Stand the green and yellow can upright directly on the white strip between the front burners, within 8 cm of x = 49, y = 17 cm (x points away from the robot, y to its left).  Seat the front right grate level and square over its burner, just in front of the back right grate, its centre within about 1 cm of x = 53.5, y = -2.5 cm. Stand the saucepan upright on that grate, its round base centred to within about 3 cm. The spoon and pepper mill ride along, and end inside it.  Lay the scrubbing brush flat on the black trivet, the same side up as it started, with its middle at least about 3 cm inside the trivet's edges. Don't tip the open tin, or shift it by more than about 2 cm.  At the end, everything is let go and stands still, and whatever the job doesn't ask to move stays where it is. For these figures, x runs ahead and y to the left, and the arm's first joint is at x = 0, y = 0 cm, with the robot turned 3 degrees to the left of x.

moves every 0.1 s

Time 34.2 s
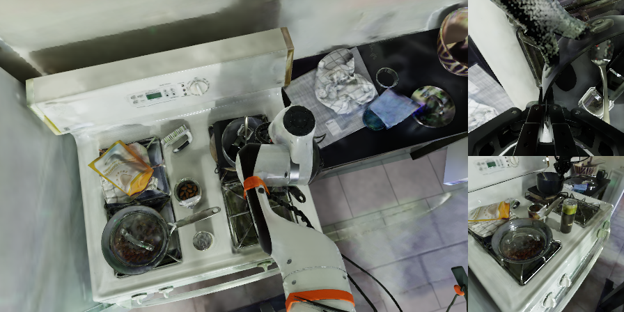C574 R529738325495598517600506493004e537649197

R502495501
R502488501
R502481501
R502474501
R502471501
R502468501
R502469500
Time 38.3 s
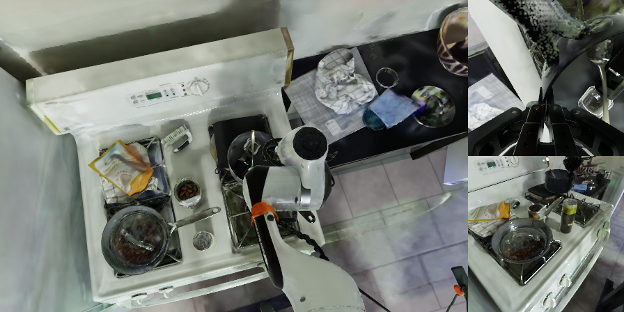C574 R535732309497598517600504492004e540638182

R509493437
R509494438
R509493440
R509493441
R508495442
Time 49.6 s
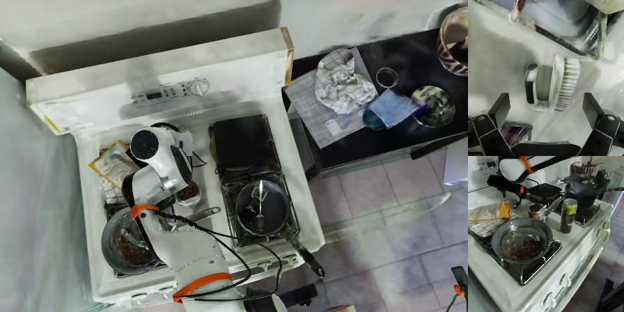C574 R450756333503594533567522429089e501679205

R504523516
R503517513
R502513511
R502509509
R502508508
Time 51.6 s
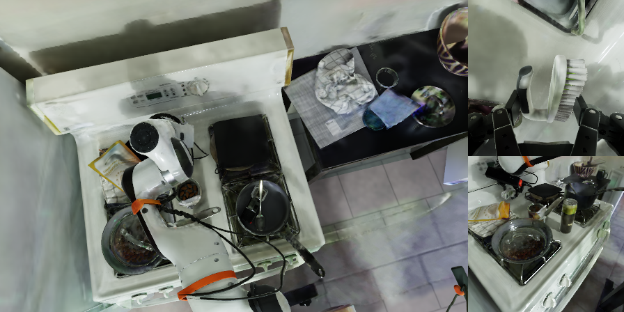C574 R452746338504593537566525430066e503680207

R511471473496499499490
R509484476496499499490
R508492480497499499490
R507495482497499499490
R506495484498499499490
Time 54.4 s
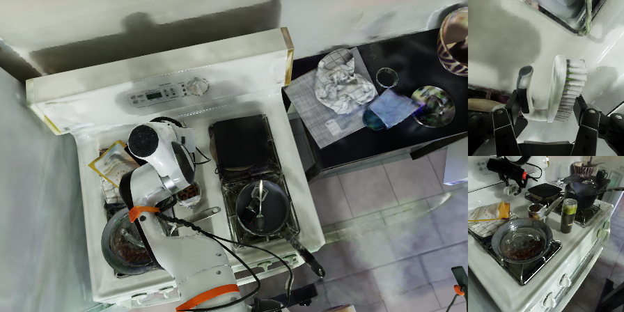C574 R454741332504594535567523430065e504670201

hold
hold
hold
hold
hold
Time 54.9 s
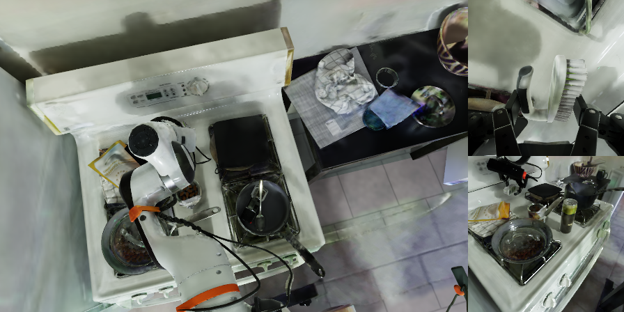C574 R454741332504594535567523429065e504670202

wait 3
R509500499
R519500498
R532500497
R541500495
R546498492
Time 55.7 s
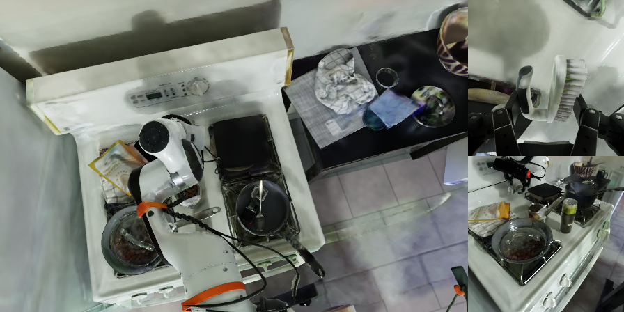C574 R463741334506594534566522428065e506668202

R548497489501497501490
R547497486501497502490
R546497484501497502490
R546498483501497502490
R545498483501497502490
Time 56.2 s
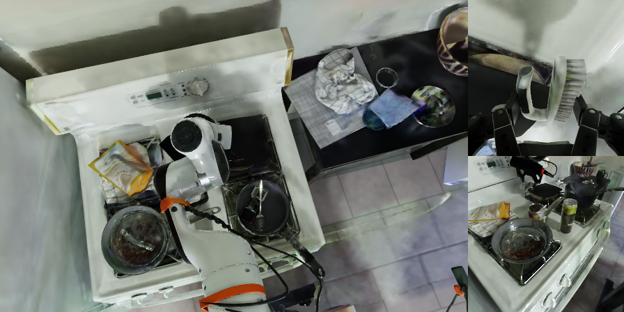C574 R480741334506594534565522428065e512660200

R545498483501497502490
R544498483501497502490
R543500484501497502490
R539501484501497502490
R530501485502497502490
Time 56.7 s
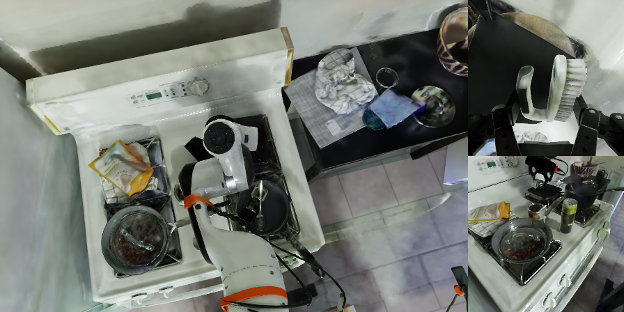C574 R497741333505594534565523428065e518655197

R521506486502497502490
R515509487502497502490
R511512488502497502490
R507509489502497501490
R505507490502497501490
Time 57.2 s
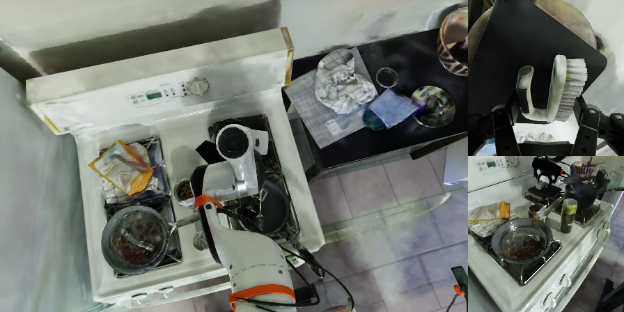C574 R502745332505594534565523428065e520653197

R502506491502497501490
R501506491502497501490
R501505492502497501490
R500506493502497501490
R499506493502497501490
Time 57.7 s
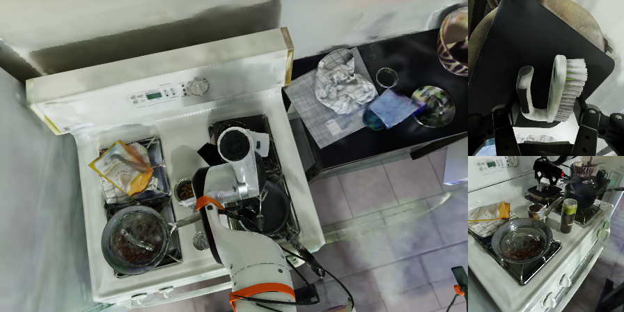C574 R503748331505594534565523428065e520653197

R499506494502497502490
R499506494502497502490
R499504495502497501490
R499503495502497501490
R499503495502497501490
R499503495502497501490
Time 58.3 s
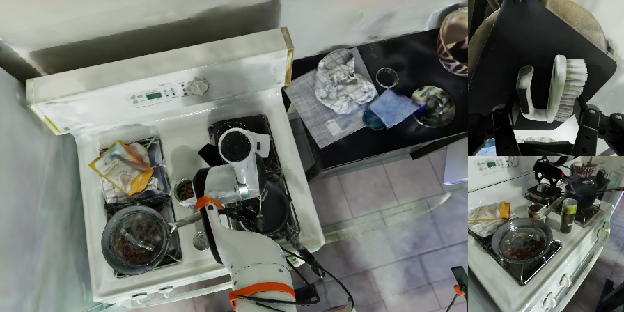C574 R503749331504594535566524428065e520653197

R499503495502498501524
R499504494501498501524
R499504493500499501524
R500502495500499501516
R500497497500500500507
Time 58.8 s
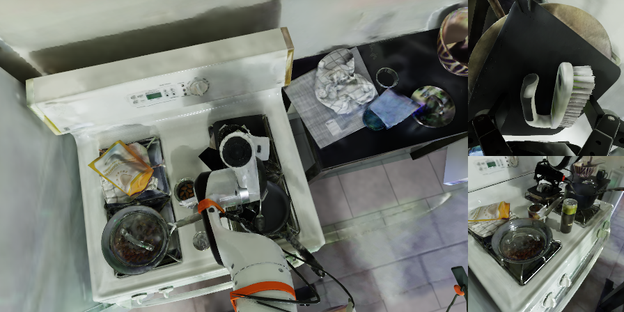C574 R503751330503593536567525430089e521653196

R500495499
R500495500
R500498500
hold
hold
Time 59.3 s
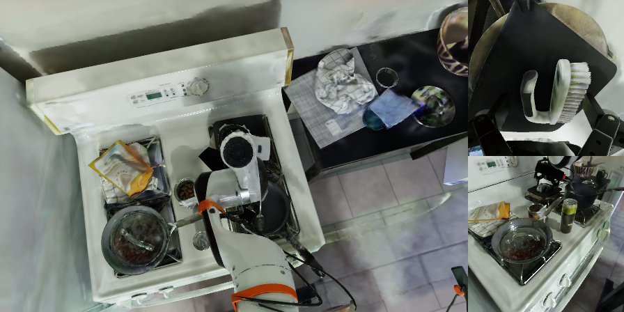C574 R503749329502593536567526430089e521651195

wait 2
R500491496
R500481492
R501463484499499500500
R504448476
R513443468499496499500
R521445461499494500500
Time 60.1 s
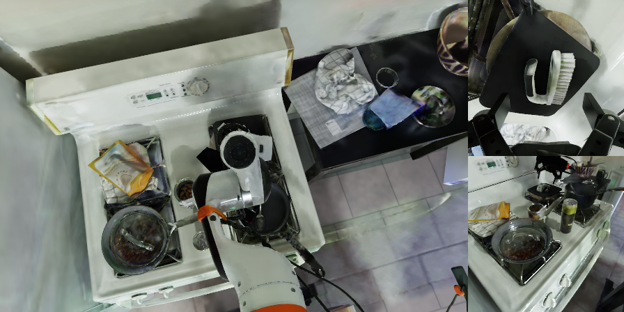C574 R502738326501593536567526431089e524647190

R527456459499493500500
R530467460498492500500
R530474462498491500500
R530477464498491500500
R528478468499491500500
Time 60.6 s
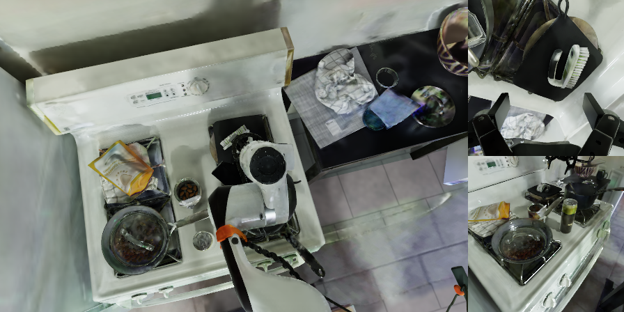C574 R511724314496594534573526437089e533637177

R526478470499492501500
R521482476500493501500
R517486481500495501500
R511491488500497500500
R507496494
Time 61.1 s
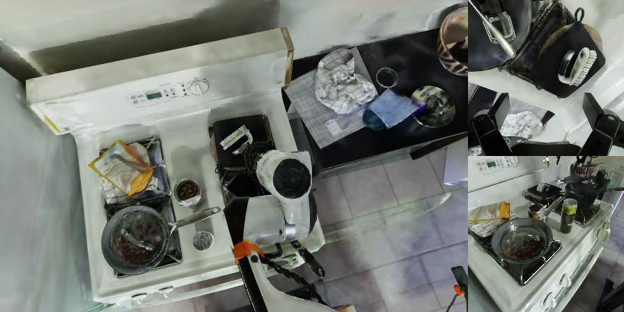C574 R518717305492594533578527444089e539633168

R505498498
R505499501
R505498502
R505498502
R505498502
R504498502
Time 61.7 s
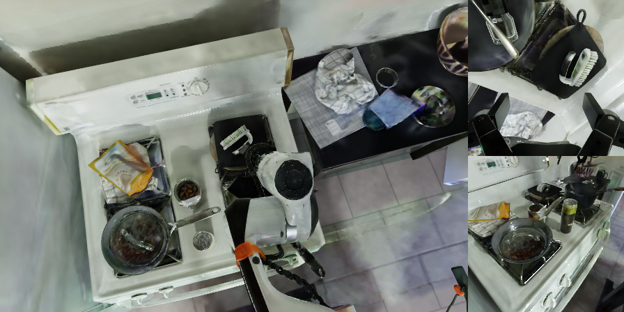C574 R518718304492594533578526444089e540632168

R503498502
R502498502
R501498501
hold
hold
hold
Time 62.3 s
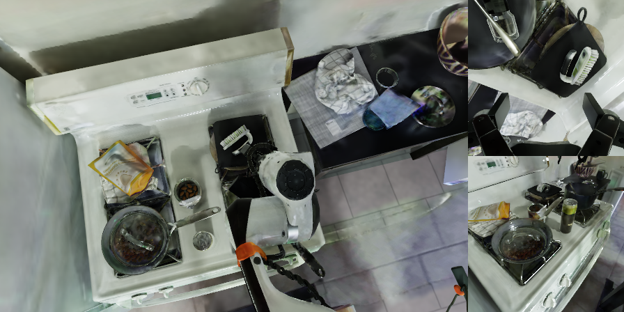C574 R519717305492594534579526444089e540632167

hold
hold
hold
hold
hold
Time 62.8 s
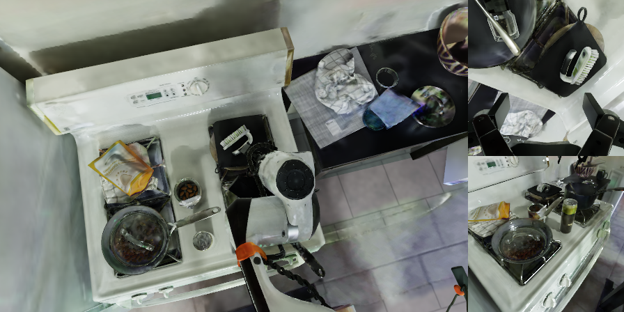C574 R519717305492594533579526444089e540632167

hold
hold
hold
hold
hold
